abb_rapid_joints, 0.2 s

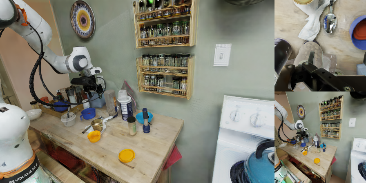R joints 8 -2 7 -137 -3 142 10, 505 129 175, 13 -1 -99, -11 99 -3, 87. Camera -72 -617 540, 77 53 -36, 54 -84 -8
MoveAbsJ [7.7,-2.1,7.4,-136.6,-3.3,142.1,10.2], vmax, fine, tool0;
g_MoveTo 86.6;

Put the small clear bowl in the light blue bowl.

MoveAbsJ [5.0,-7.9,3.3,-137.4,-0.3,139.2,2.0], vmax, fine, tool0;
g_MoveTo 86.8;
